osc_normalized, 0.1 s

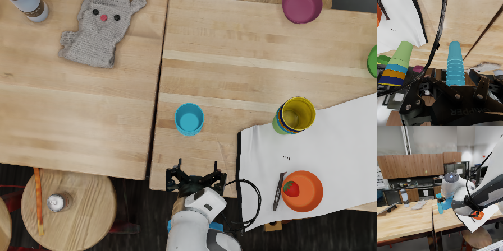R 378 254 197, 68 -11 -73, 8 99 -7, 88. Camera 326 280 1611, 10 0 -99, 0 -100 0

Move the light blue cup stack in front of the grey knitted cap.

[0.005, 0.075, -0.054, -0.005, -0.091, -0.042, -1.00]
